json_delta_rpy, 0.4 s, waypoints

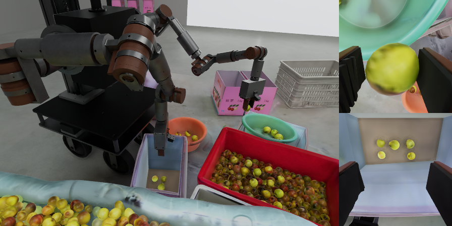R 427 -134 308, 0 0 -100, 35 -94 0, 57. L 722 316 350, 1 -16 -99, -51 -85 13, 40. Base. Camera 742 -724 952, -35 75 -56, 90 43 0

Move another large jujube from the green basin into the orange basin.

{"right": {"position": {"x": 0.0, "y": 0.0, "z": -0.1}, "grip": 0.78}, "left": {"position": {"x": -121.5, "y": -12.8, "z": -55.9}, "rotation": {"roll": 3.5, "pitch": -1.2, "yaw": -27.0}, "grip": 0.47}}
